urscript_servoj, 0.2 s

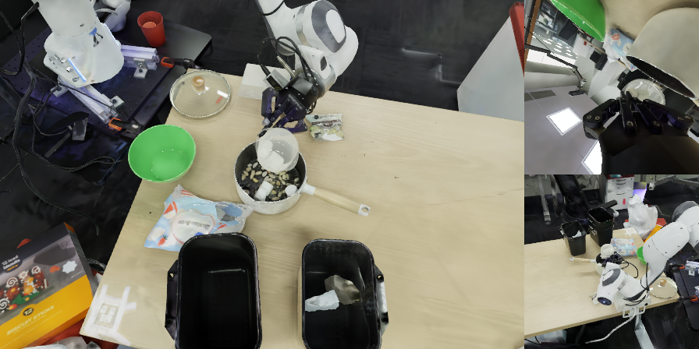R joints 41 59 -27 -92 -48 87 108, 556 -80 154, -19 -98 0, 84 -16 -53, 8. Camera 728 -449 765, -20 41 -89, 90 43 0
servoj([0.7132, 1.0278, -0.4683, -1.6118, -0.8300, 1.5215, 1.8909])
rq_move(231)

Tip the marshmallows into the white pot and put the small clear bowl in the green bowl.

servoj([0.7374, 1.0919, -0.5044, -1.5634, -0.8369, 1.4746, 2.0726])
rq_move(255)
